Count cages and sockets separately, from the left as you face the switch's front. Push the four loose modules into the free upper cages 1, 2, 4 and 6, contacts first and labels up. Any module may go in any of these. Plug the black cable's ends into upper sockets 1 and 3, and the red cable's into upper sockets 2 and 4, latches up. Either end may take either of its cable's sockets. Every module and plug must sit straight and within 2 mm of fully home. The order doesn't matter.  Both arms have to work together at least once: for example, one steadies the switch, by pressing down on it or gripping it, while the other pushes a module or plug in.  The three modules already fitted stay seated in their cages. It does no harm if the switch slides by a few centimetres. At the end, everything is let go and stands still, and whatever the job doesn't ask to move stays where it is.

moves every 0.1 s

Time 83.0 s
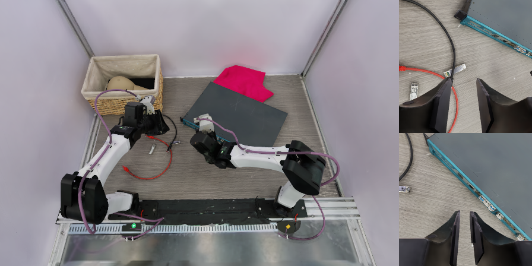C561 R500712370480548585595489529014 L455708376541565565590462481034

R458511467491437492506 L464489477524504515500
R457511463491436493500 L466495482524504514500
R458511460491436493505 L470500488524504513500
R460511456491435494500 L473501493525504512500
R461508454490435494505 L478500500526504510500
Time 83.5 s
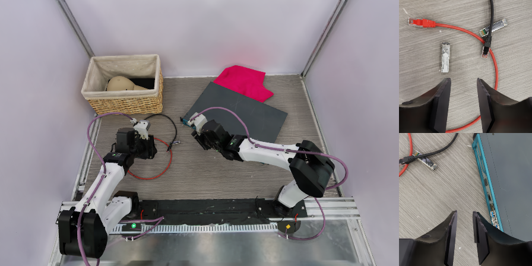C561 R495713369445557561565483574021 L441725358529570565595484474035

R461504453490435495500 L480497506527503508500
R461503451489435495505 L487493516527503505500
R464511448488435494500 L492490522527503503500
R471518446487442494500 L498482530526502500500
R477519445486449495500 L502474535525502498500
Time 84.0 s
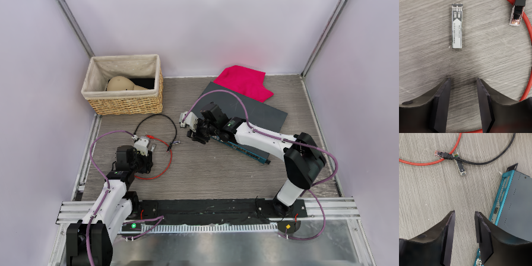C561 R487709367427565523515482597026 L435739351524568569595496470035

R483517448487462498500 L504467535523501496500
R486514452488471500500 L504466531520500495500
R487512456488479502500 L504466528518500495500
R487510461489483502500 L504466526517500495500
R486508464489485503500 L504466526516500495500
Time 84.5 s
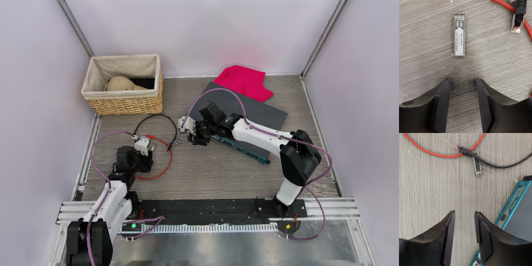C561 R487711363428568510498484599026 L434739353524565572595498469035

R486508465489485503500 L504466526516500495500
R486507468490487504500 L505467525516500495500
R488504472491489504500 L505468524515501495500
R489499478493491504500 L505472520513501496500
R493498484494494504500 L504476517511500497500
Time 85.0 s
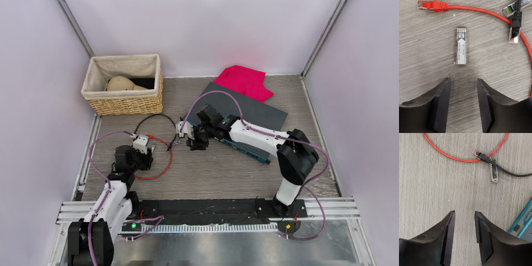C561 R484713357427568499489490599026 L435736357526559576595498469035

R496498491496496503500 L503480514509500498500
R498499495498498502500 L502485510506500499500
R499499498 L500491506503500500500
L500497502
hold
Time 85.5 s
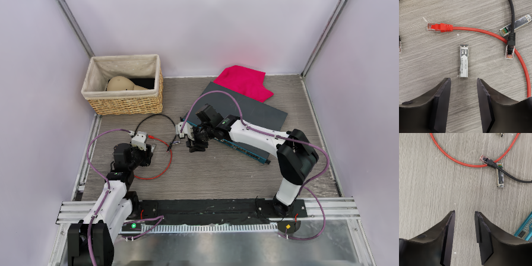C561 R483712355425566495487493599026 L435731360527553580595498469035

L499503498
L499503498
L499503498
L500503498
L499503498
L499503498
L499503498
L500503498
L500502499
L500502499
hold
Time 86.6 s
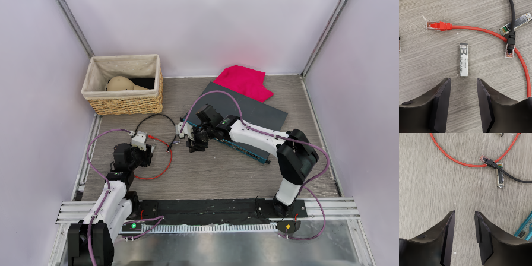C561 R483712355425566494487493599026 L435731360527553580595498469035

hold
hold
L501503506
L502506511
L504508517501501500500
L504505522503501500500
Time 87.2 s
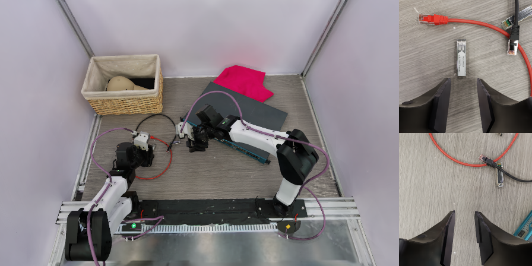C561 R484713355425566495487493599026 L436736360527559576595497468035

L503500521507501499500
L501497518509500499500
L501495515510500499500
L500500509507500499500
L500505503505500500500
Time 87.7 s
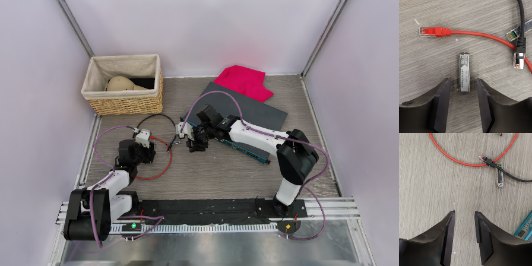C561 R484713355425566495487493599026 L437737366528556578595498468035

L500508499503500500500
L500508497502500500489
L500506496501500500489
L500505496501500500492
L500505495
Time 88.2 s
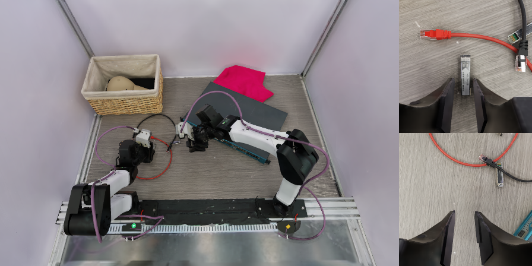C561 R484713355425566495487493599026 L437738366528554579595499468025

L500506495
L500505495
L500503497500500500492
L500501498500500500492
L500502498500500500490
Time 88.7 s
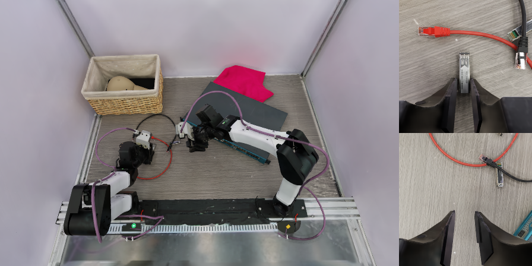C561 R484713355425566495487493599026 L437739366528553580595499468017

L500502498499500500495
L500502498499500500493
L500502498
L500502498499500500487
L500502498499500500487
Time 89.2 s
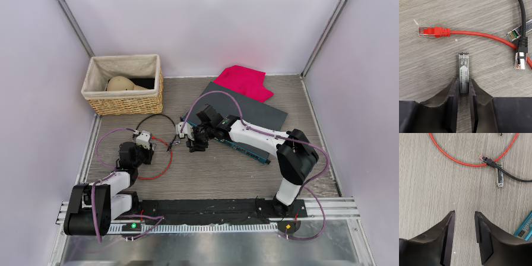C561 R484713355425566495487493599026 L437739366528553580595499467012

L499502498499500500488
L500502498
L500502498
L500502498
L500502499
L500502499
L500502499
L500502499
L500502499
L500502499
L500502499
L500502499
L500502499
L500494499
L500486499
R499500500 L504471498500504499490
L509457500502507498490
R499500501 L527452501507521495490
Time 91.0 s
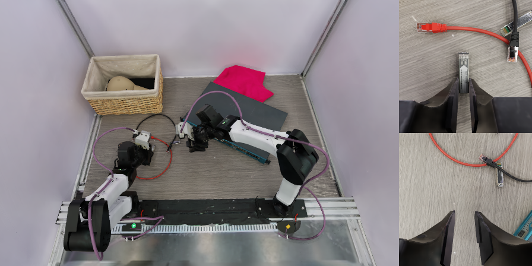C561 R484713355425566495487493599026 L438734363531554578594497465012

L543455499511533493490
R498500502 L555467493512543492490
R498500502501499501500 L560471491513548491490
R498499502 L563466494517551489490
R497500503 L565460497522552488490
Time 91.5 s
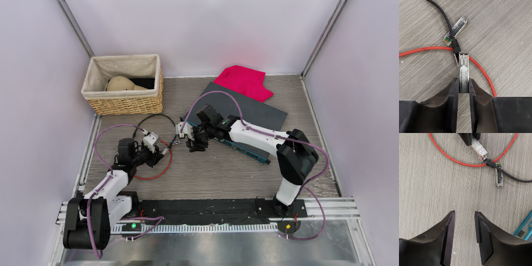C561 R483713355425566495487492599026 L454731357567549556569488428012

R498500503 L566455498525553486490
R497500503 L565452499528552485490
R497500503 L555454501526545486490
R497500503 L544458502524537487490
R497500503 L528465503520525489490
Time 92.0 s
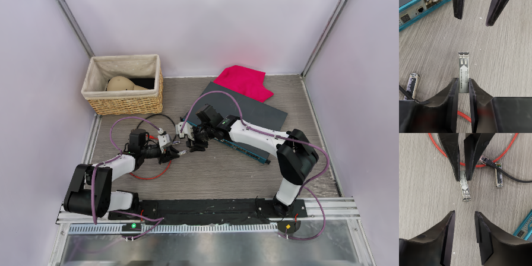C561 R483713356425566495487492599026 L473726355592533520524493403012

R497500503 L517470504516516491490
R497500503 L510474505513510493490
R497500503 L508476507511507494490
R498499502 L507477508510506495490
R498498502 L507478508510505495490
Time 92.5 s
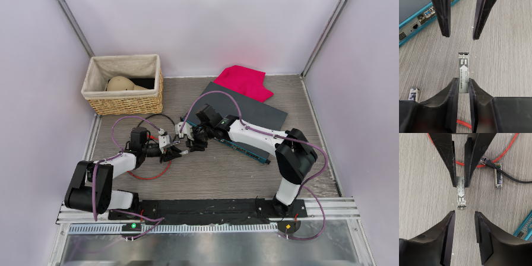C561 R483713356425566495486492599026 L475723354595528515516499401012

R499497501 L506481508508504496490
R499498500 L504487504506503497490
L502493501503501499490
L501497500
hold
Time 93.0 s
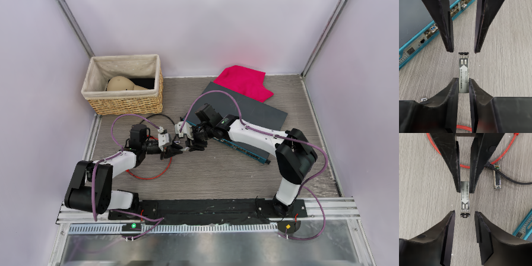C561 R483713356425566495486491599026 L477719356596524513512504401012

hold
hold
hold
L499502501
L499502501
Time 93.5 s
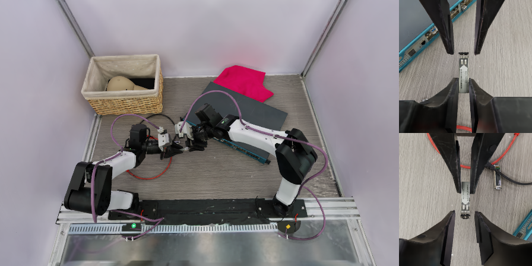C561 R482712356425566495486491599026 L477718356596524513512506401012

L499503501
L499503501
L499502501
R495505500498501501508 L499502500
R490509500496501502508 L499502500
R489514501495501503507 L499502500
R491517500495502502500
R495516499496502502500
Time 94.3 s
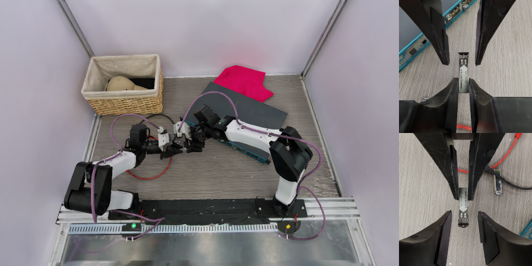C561 R479716357423564494486493599035 L477718356596524514513506401012

R499516498497501501500
R502516496497501500485
R504516496497501499485
R504512496497501499486
R504509496497501498500
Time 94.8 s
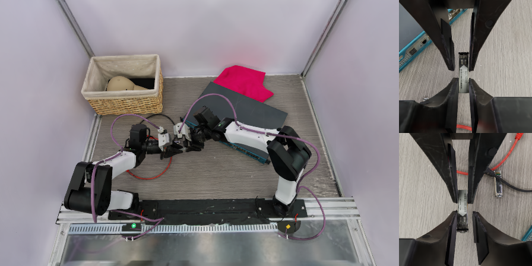C561 R479718357422562494486493599019 L477719356596524514513506401012

R503508496497501498492
R503507496497501498494
R503506497497502498484
R503506498498502498487 L500501498
R503506498498502498488 L500500498
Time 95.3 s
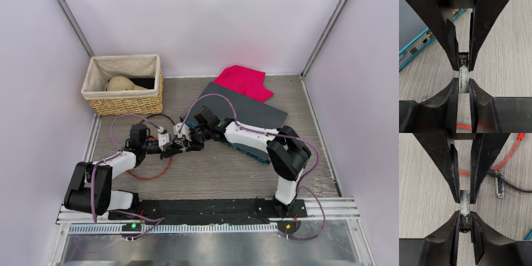C561 R479718357422562493486494599013 L476719357596525514513506401012

R504506499498502498488 L500501498
R504506499498502498488 L501501498
R504506499498502498490 L501500498
R503506498498502498490 L501500498
R503506498498502498490
R503505499
R503505500
R503504500
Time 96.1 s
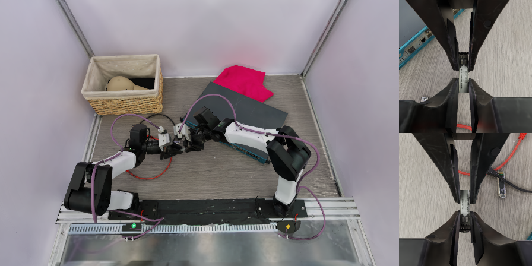C561 R479718356422562493487495599013 L476719356596525514513504401012

R503504500
R503504500
R503504501
R503504500
R503503500
R503503500
R503503500
R502503500
R502503499
R502503500
R503503500
R503503500
R502503499
R502503499
R502502499
R502502500
R502502500
R502502499
R501502499
R501502499
R502502499
R502502500
R502502500
R501501500
hold
L500499501501501499514
L500499501501501500514
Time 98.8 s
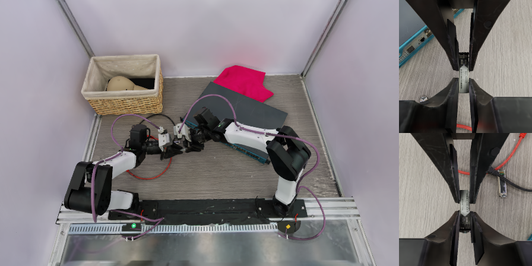C561 R480720356424564493488496599013 L477719356596524514513505401018

L500499501501501500513
R491490501501497505490 L498504499
R483479504503496510490 L498505499496499502500
R483477504504496511490 L498505499496499502500
R483477504504496511490 L498505499496499502500
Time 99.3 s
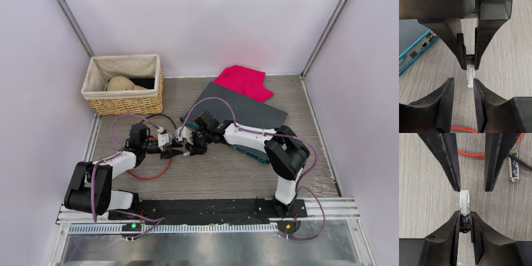C561 R483724355428569493490499599013 L477718356596523513512506401025

R485479504503496510490 L492505499497499501500
R488482503503497507490 L487505498
R493487502502498505490 L477504496
R498493500 L471501495
R503499501501508501490 L472499492
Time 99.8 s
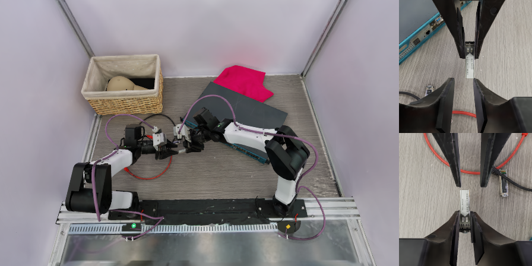C561 R479720356422563492487496599013 L470719357596525516515505401025

R506500502502515501490 L476499489
R510503505503528502490 L481502488494502497500
R513506508503538503490 L482504490488499495500
R512506511504545504490 L491506495482496493500
R512505517504550506490 L499505499479494491500
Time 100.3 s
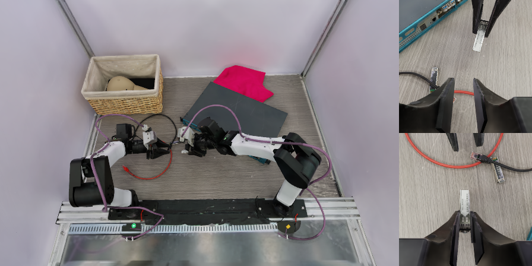C561 R482721355422560517515492599013 L461720358595525517518498402025

R513503522505553507490 L507503504477493490500
R516502524506555508490 L510504508475491489500
R518501524506556508490 L512507508473491489500
R521501524506557509490 L513507509473490489500
R524500524507558509490 L512505512474490490500
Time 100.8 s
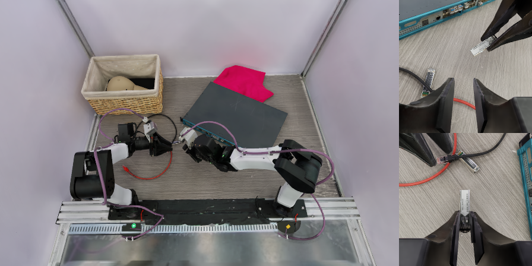C561 R482721358437552558563490577013 L464721362596519521526471408025

R528506523507558508490 L511505513474489490500
R531512521506558506490 L510506515474488491500
R531512520506558505490 L510507515475487492500
R532507519507558505490 L510507515475486493500
R535506517508558505490 L510506515475486493500
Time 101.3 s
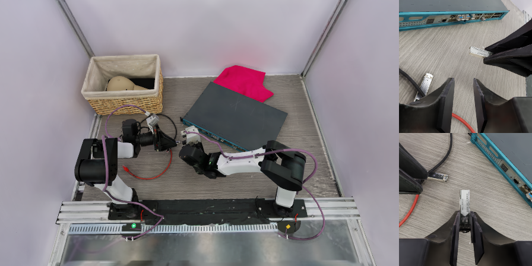C561 R484721363475546585595497530013 L468722368595516527531443424025

R540510513508557502490 L509506515475485493500
R544513509508557500490 L508506516475485493500
R550523509510553496490 L508505518476485492500
R555529509512549494490 L509504520477485492500
R558532513513536490490 L509503522478485492500
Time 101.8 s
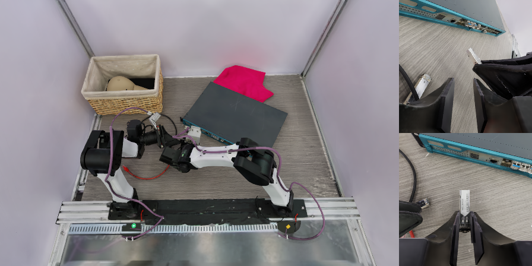C561 R487728367519547586596508474013 L472725371592518534534421450025

R557530519513523488490 L509500524479485493500
R550516518512513487490 L507498523483487494500
R538502519511506489490 L505498520486488495500
R524494513511503490490 L503499514491491496500
R519493508510501490490 L502499510495493498500
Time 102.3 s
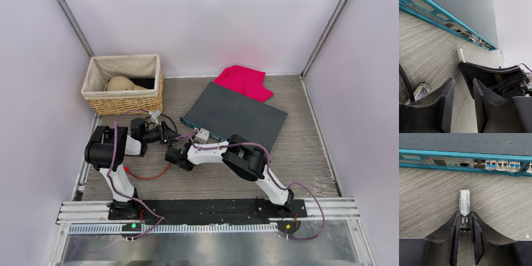C561 R497736372534544583591507459013 L474726376590520539533410470025

R518491505509501489490 L501498508499495499500
R518492505509500489490 L501497507501496499500
R518492504508500489490 L501498507501496500500
R518492504508500489490 L501498507502497500500
R516491504507500489490 L501499505501497500500
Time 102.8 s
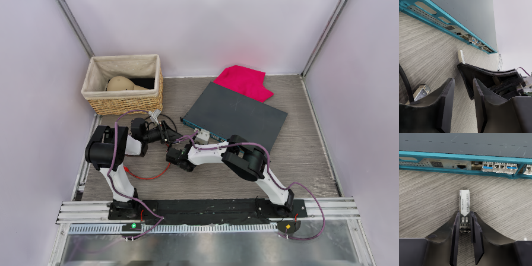C561 R498736372535541584591506459013 L474725377589520541533410472025

R512490504507500491490 L500499504
R509491503506500493490 L500499502
R507493502504500495490
R504496501502500497490
R502498501
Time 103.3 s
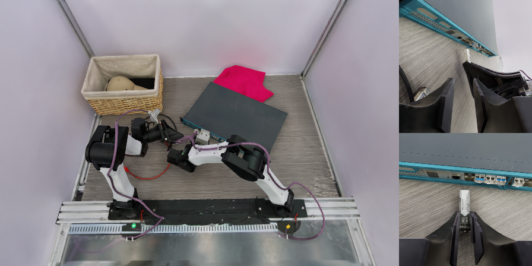C561 R501734373537534586591502460013 L474725378588520543534410472025

hold
hold
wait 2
R502498501500499496490
R505496503499497491490
R506496506500498491490
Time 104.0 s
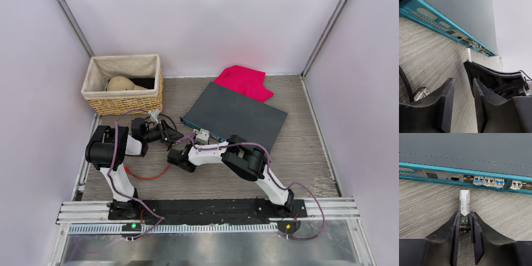C561 R502733373538533587592497461013 L474725378588520543534410472025

R506496507500499494490
R503496509
R503497510501502500490
R502496509502502501490
R501495509502502502490
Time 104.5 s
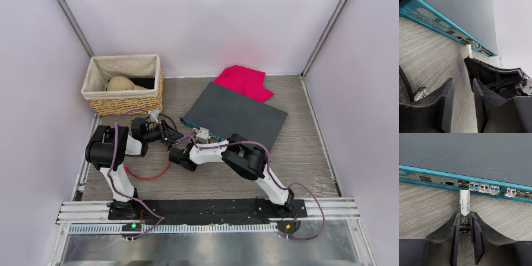C561 R504734374539532586592492461013 L474725378588520543534410472025

R500495507502502502490
R499495507502502502490
R499495507502502502490
R500496507502502502490
R499495507502502502490
R499495507502502502490
R499496507502502502490
R501497506502501502490
R500501502
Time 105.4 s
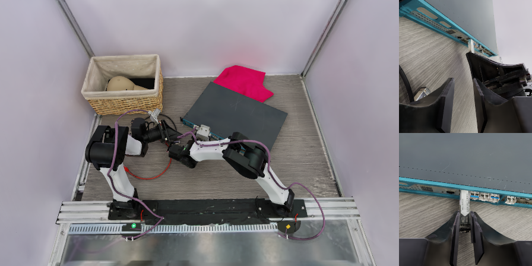C561 R505732377541531586591494459013 L474725378588520543534410472025

R498503497
R498503497
R499503497
R499502497
R499500498
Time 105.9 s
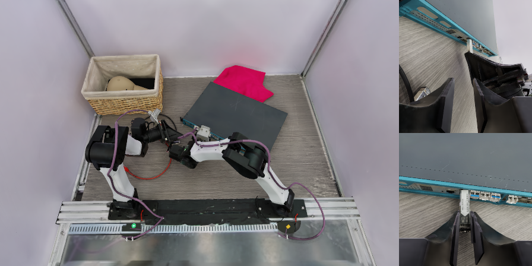C561 R505733377541530586591495459013 L474725378588520543534410473025

hold
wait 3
R500498500501501501490
R500498501502501502490
R501497501503501501490
R502496501504501501490
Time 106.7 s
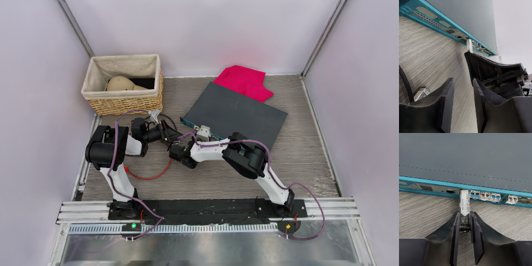C561 R505732377541530586591494459013 L475725378588520543534410473025

R503496502503502501490
R504497501503502501490
R504497502
R505497502
R506497502
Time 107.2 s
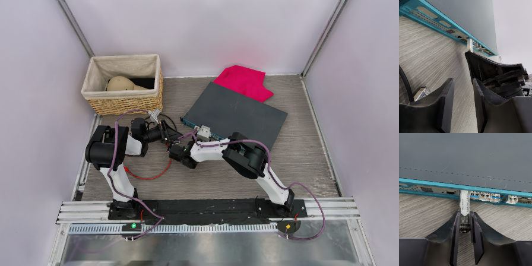C561 R505732377541529586591496458013 L475725378588520543534410473025

R507497503501502499490
R507497502
R507497501
R505498502
R505498503
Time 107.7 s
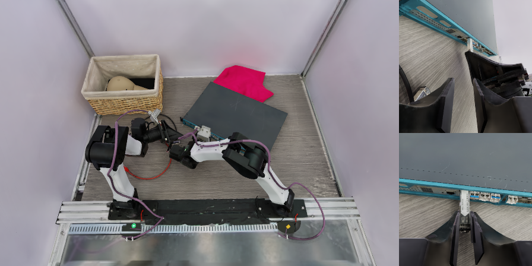C561 R505732377541529586591497458013 L475725378588520543534410473025

R503499504500501499490
R501500504
R500499505
R499499506500500500490
R500500505
R502500505500501500490
R503500504
R503500504
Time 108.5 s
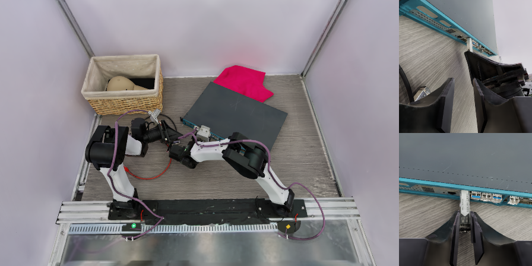C561 R504732377540529587591496459013 L475725378588520543534410473025

R503500504
R503500504
R503500504
R503500504
R503500504
R503500504
R503500504
R502500503
R502500503
R502500503
R502500503
R502500503
R502500503
R502500503
R502500503
R502500503
R502500503
R502500503
R503500502
R503499501
R504500500
R505500500
R506500499501502500490
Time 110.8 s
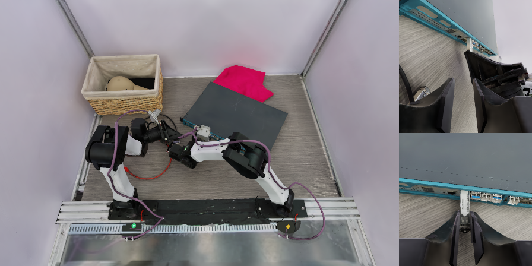C561 R504732378541530586591496459013 L475725378588520543534410473025

R507499499
R508499500
R507499501
R503500497499499497490
R500500497499498496490
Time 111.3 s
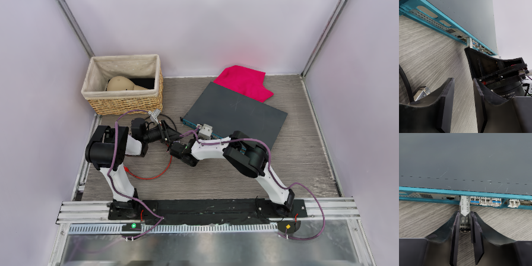C561 R506732379542530585590500456013 L475725378588520543534410473025

R500500496499498496490
R500500496499498496490
R500500496499498496490
R500500496499498496490
R500500496499498496490
R500500496499498496490
R500500496499498496490
R500500496499499497490
R500500496499499497490
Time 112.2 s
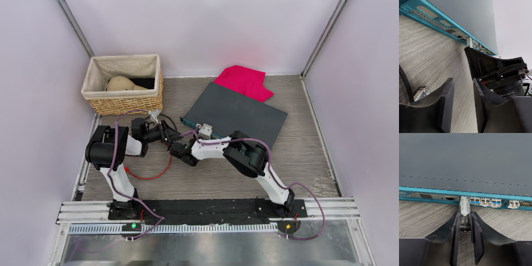C561 R506732379542530585590499456013 L475725378588520543534410473025

R500500496
R500500496
R500500497
R501500497
R502500498
R502500498
R502500499
R502501499
